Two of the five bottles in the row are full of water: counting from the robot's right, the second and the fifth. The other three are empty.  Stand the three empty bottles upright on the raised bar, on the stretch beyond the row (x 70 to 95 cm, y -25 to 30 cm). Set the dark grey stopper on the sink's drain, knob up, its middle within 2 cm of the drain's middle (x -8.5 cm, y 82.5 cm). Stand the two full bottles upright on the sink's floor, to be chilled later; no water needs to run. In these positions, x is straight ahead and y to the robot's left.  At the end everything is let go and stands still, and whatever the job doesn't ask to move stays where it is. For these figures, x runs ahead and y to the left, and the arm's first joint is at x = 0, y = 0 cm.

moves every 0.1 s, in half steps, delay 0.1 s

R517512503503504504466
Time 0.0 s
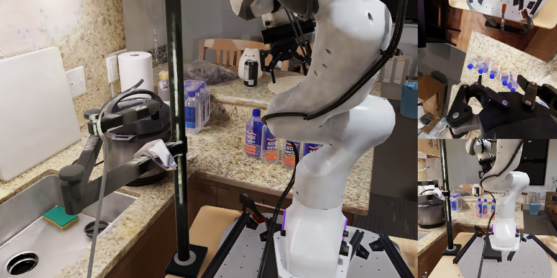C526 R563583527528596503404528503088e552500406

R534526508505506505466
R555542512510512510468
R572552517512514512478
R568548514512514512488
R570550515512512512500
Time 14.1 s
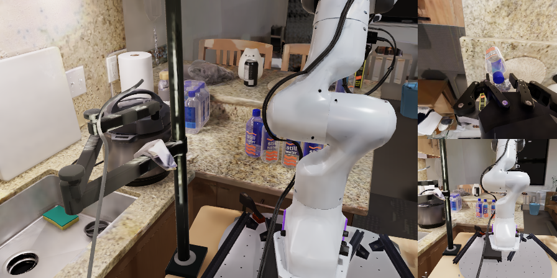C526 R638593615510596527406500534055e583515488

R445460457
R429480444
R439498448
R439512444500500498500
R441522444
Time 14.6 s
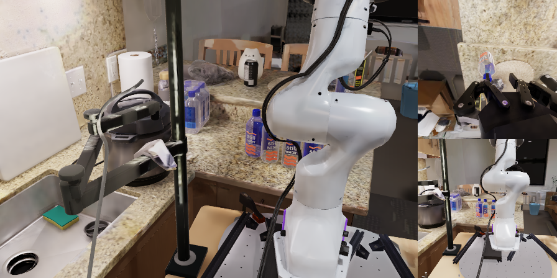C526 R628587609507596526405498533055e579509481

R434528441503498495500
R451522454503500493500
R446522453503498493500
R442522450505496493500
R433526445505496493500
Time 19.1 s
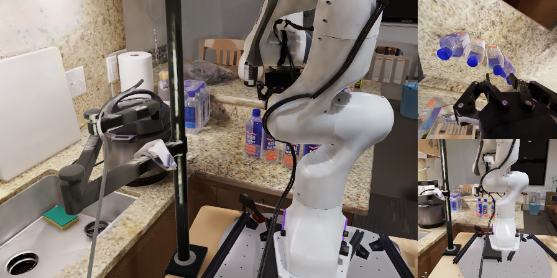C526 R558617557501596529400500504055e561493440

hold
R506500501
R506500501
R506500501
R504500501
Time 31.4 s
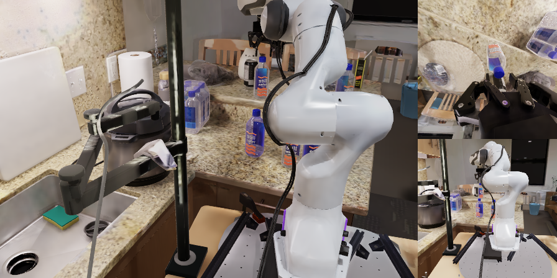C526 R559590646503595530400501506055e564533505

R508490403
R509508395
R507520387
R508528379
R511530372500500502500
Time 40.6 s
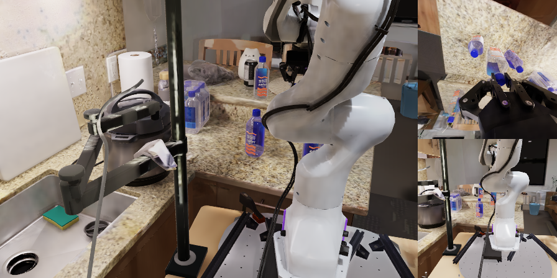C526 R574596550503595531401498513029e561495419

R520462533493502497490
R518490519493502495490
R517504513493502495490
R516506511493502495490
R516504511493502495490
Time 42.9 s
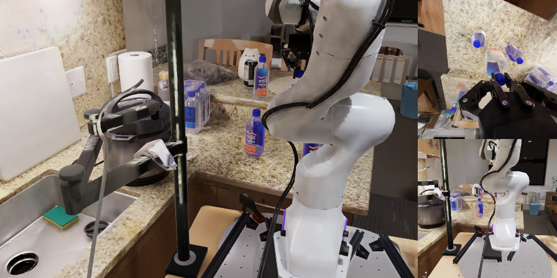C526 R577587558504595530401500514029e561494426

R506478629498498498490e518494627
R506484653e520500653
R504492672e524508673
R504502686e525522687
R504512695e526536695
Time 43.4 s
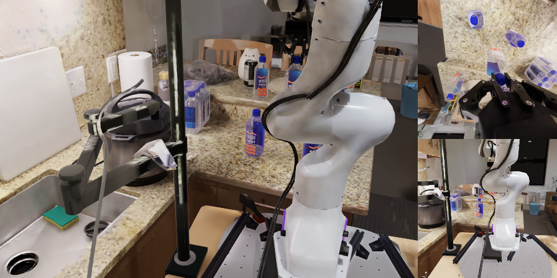C526 R577581577505595531401501513029e563494441

R504524699e525552699
R504534699496498501490e524568697
R503546693e523582689
R504554684e521594679
R505562670e519602667
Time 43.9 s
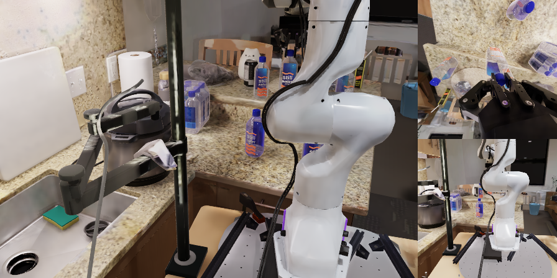C526 R578583610504595530401501513029e567502472

R505566656e516608652
R504566640e513608634
R502564622e509606616
R499558602e506596597
R497550582e502584577
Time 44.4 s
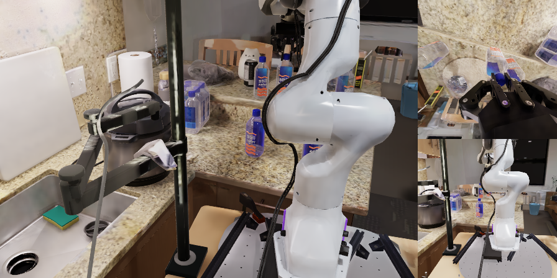C526 R579592629504596529401500513029e570515491

R495540562e500564557
R494528542e499546541
R493520530
R493516520
R493514516
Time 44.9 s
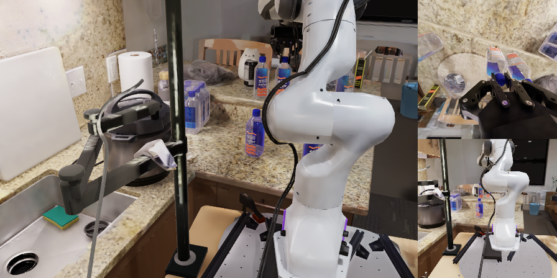C526 R580596637504596529401500513029e571523498

R494516513
R494518511
R494518511
R496514509
R499506506
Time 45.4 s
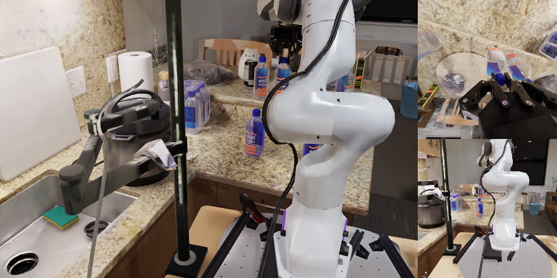C526 R579598638504596529401500513029e570524499

hold
R502496500
R502496498
R501498496
R501500496
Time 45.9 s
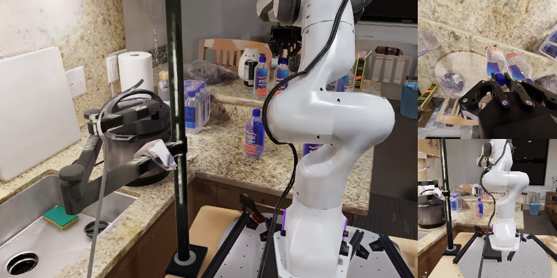C526 R579598639504596529401500512029e570525500

R501500496
R501500496
R501500496
R501500496
R499500496
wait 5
R501500496500500502540
R499500496500500502540
R499498496500500502540
R500498498500500502540
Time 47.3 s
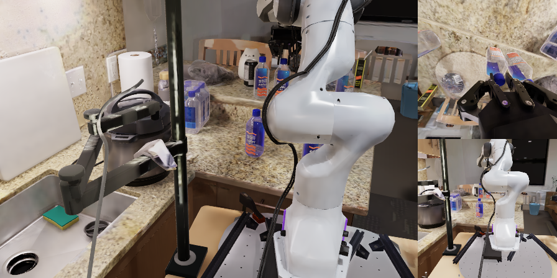C526 R579598639504596529401501513045e570525500

R496478491500500502540
R493460485500500502534
R483452464500498502525
R472452446500496502516
R459470424502492502507
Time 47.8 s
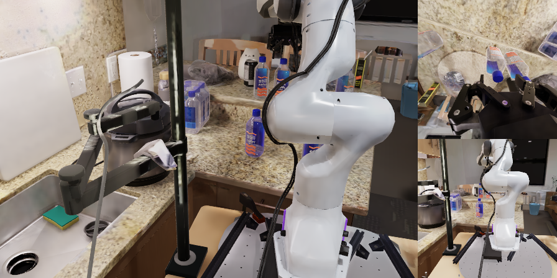C526 R578592636505595530401501512089e569520496

R447488412502490502500
R444502409504490501500
R444514407506488501500
R444520407508486501500
R444522407508486501500
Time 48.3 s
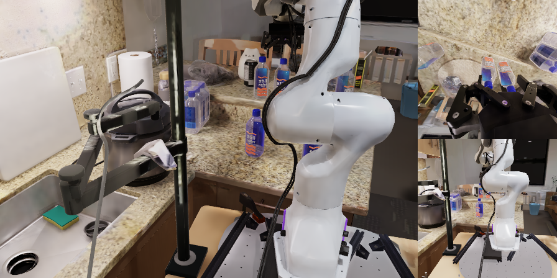C526 R570591621504595530400501508088e567509484

R458516428508488501500
R457514431508486501500
R455514431510484498500
R448518426512482498500
R455512443510486498500
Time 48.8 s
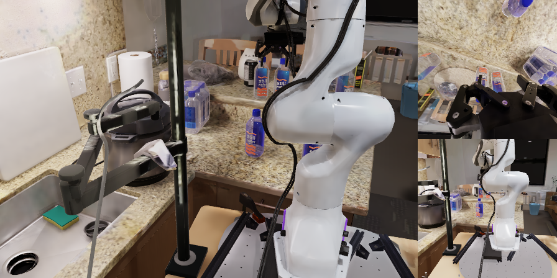C526 R563595608503595532400502502088e565502473

R454510441512484498500
R454510439511484496500
R449514432513482495500
R458508447511484496500
R455508445513482494500
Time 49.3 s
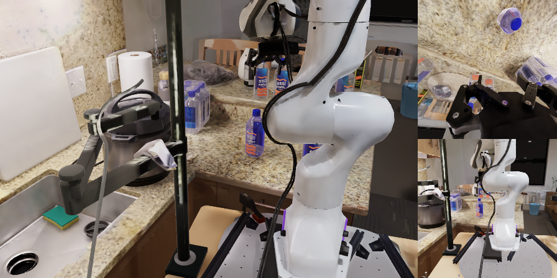C526 R554600594501593536400504495088e563498462

R455508445515480493500
R450512438515478491500
R459508453513482494500
R456508449513484494500
R454508448513484494500
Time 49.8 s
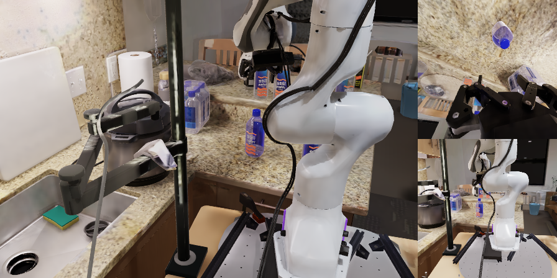C526 R547604584501592540401507486088e561495454

R446512441515482493500
R455506455513486494500
R453508454511488496500
R448508453509488496500
R441514446509486496500
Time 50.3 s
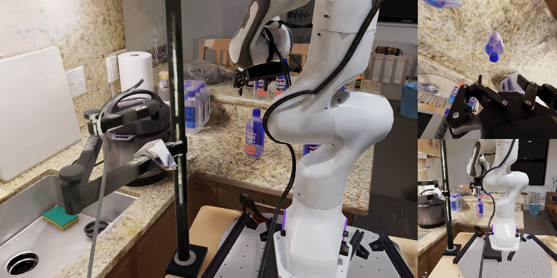C526 R539609571501590544403512478088e559494446

R450506460509490496500
R450508459507490497500
R449510457506490497500
R444516451506490497500
R453510466506492497500
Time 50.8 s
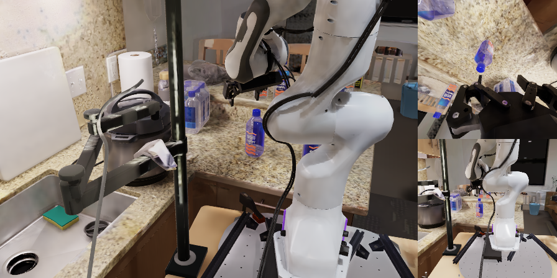C526 R530615559501590544405515472088e558494441

R451512466506492497500
R451514464504494497500
R443518458503492495500
R454510470504494497500
R451512468504494497500
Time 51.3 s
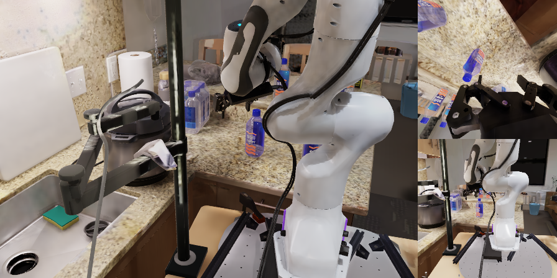C526 R522621548503591542407517469088e555494438

R449516467502494498500
R441522458499494496500
R450514471
R447516469497496496500
R447520467497496494500
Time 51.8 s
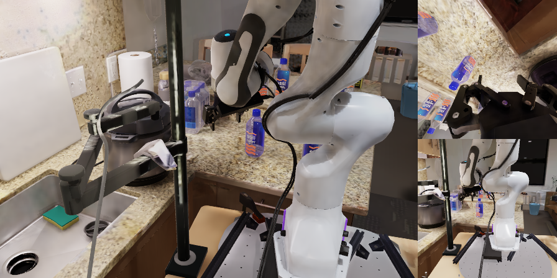C526 R514627538504592539408518466088e553494437

R440528460495496493500
R448520473495496497500
R442524470493496497500
R437530469491496498500
R425536459489496498500
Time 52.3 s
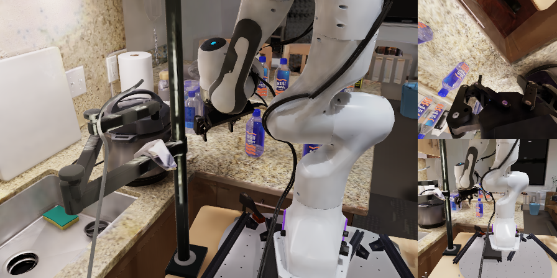C526 R508633528507593536409521464088e550494437

R432526472492498499500
R426526475492496499500
R420526474492496499500
R408532466490494502500
R419524479491496504500
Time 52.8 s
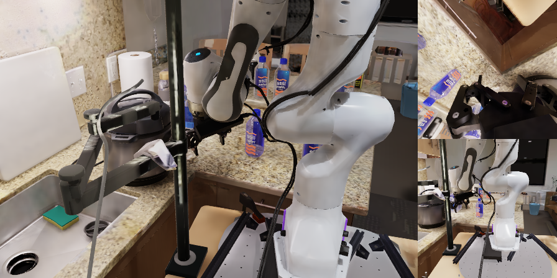C526 R500639518511594531411523462088e549495442

R412524478491494504500
R408524474491494506500
R396528466491492506500
R408520474493494505500
R401520472493492507500
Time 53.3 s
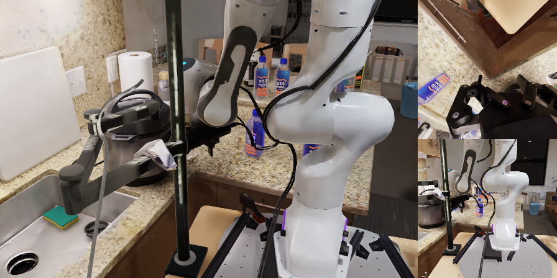C526 R492645511510595528412522458088e549496450

R396520468493490507500
R387524462491490508500
R403518471493492507500
R397518472494492509500
R395520471494490511500
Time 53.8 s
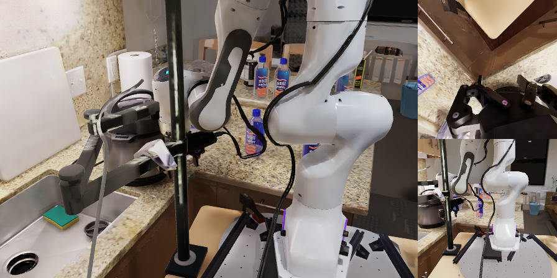C526 R480649502508596525414519452088e547499461

R386522466494488511500
R402518476496490509500
R398518476496490511500
R392518475496488513500
R383520471497486515500
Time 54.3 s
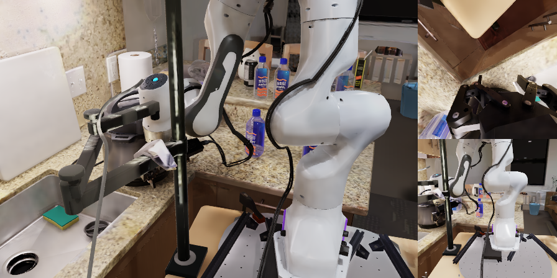C526 R469653495503597524417516446088e544503468

R400516478496490511500
R396516477496488513500
R390516478499486514500
R379516474499484516500
R396514479499488514500
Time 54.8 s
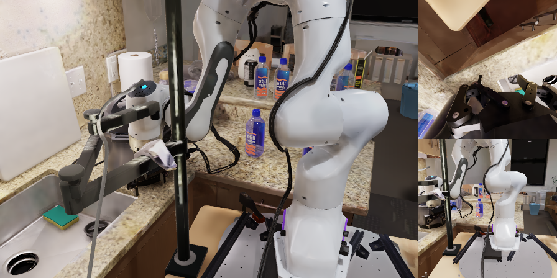C526 R455656488494597524422511438088e538508475

R394514477497486515500
R388514476497484517500
R377514472495480519500
R394512477495484517500
R389514474491480518500
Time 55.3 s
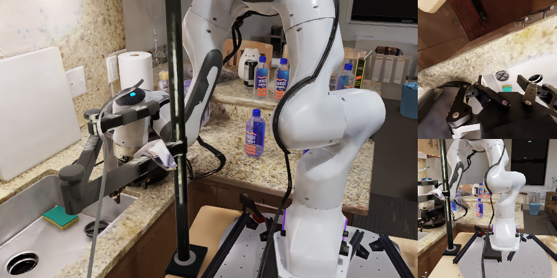C526 R441658482486596523429507430088e531514479

R385514471489476518500
R376516466489472518500e452562535
R371518461487464517500e451572542
R368520459485458515500
R384518469484464513500
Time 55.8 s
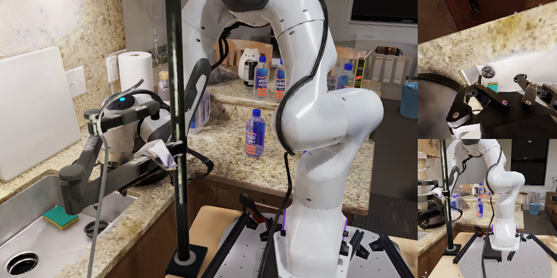C526 R427660475477596517442500418088e525521483

R389520470481462510500
R388520466477458508500
R387518460474452505500
R389516462474450501500
R401518470475452497500
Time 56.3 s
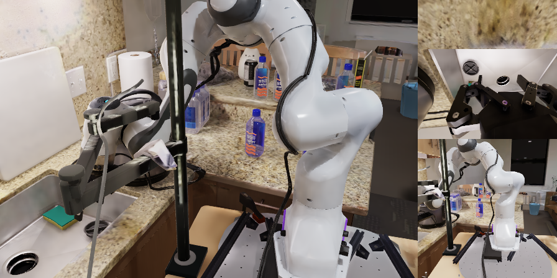C526 R415663469474597503464494407088e521531489

R408516474475452495500
R426512485479468496500
R431512488479468494500
R437510491480468491500
R444506494482474493500
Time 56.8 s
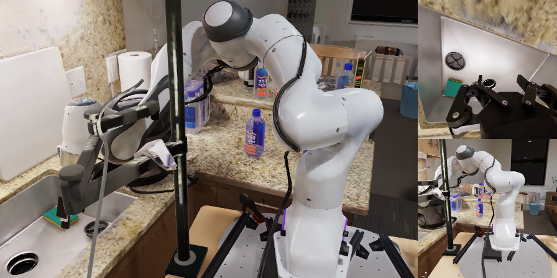C526 R405666464484598488492486401088e517546495

R444506494482474493500
R448508493484474493500
R450508493486474490500
R453504497487482494500
R455504496486482492500
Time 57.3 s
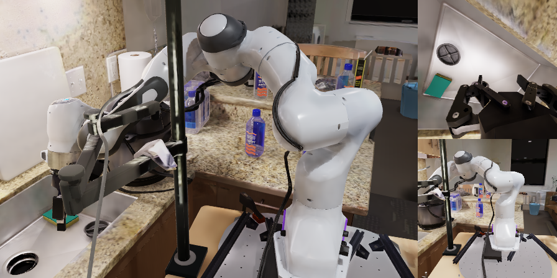C526 R401668462493598481508481402088e512555495

R457506498488478490500
R457508498488474488500
R459506499488482492500
R464504501489492496500
R470504504490498500500
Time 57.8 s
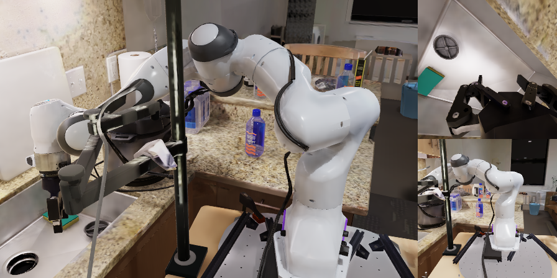C526 R399669460503598479520479404088e507560492

R475502507490502500500
R477500508490502500500
R477498508490504502500
R479498508492504501500
R483500507
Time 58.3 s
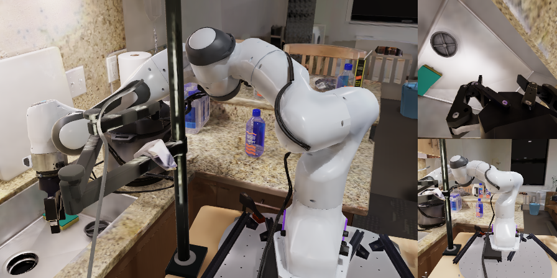C526 R397669460503597476520476405088e506562491

R489500504
R494498501
hold
hold
R502498502
